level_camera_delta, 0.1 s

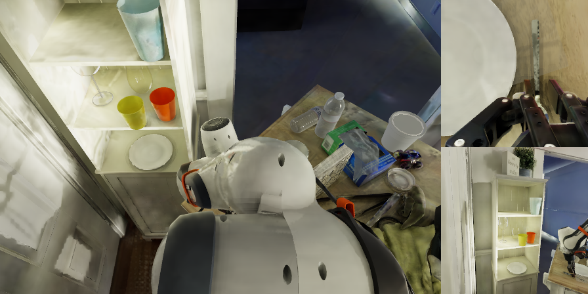R 59 828 360, 22 95 -23, -81 5 -59, 24. Camera 922, 0 81 59, 100 0 0

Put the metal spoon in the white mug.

R500508504503501497499
